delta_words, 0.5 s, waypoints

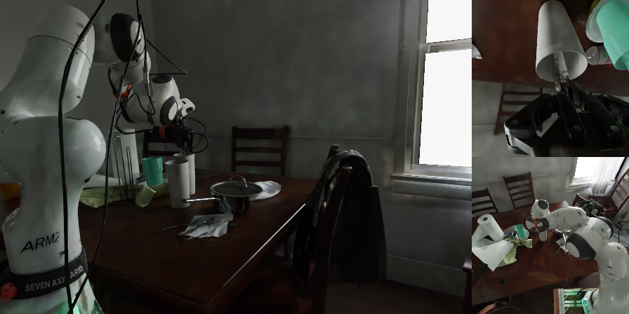R -244 209 1340, 3 79 62, -99 -7 13, 18. Camera 430, -1 20 98, 100 5 0

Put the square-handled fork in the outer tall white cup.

R down 17 away 6 tipaway 2 close 18
